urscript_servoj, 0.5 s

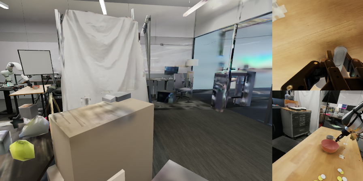R joints -18 39 2 -112 49 173 -64, 650 -218 55, 42 1 -91, 0 100 1, 20. Camera 2899 -3476 615, 7 98 -20, 100 -7 0
servoj([-0.3084, 0.6824, 0.0354, -1.9518, 0.8550, 3.0152, -1.1100])
rq_move(195)

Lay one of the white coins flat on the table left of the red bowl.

servoj([-0.2813, 0.6153, -0.0006, -2.0000, 0.8542, 2.9929, -1.1116])
rq_move(126)
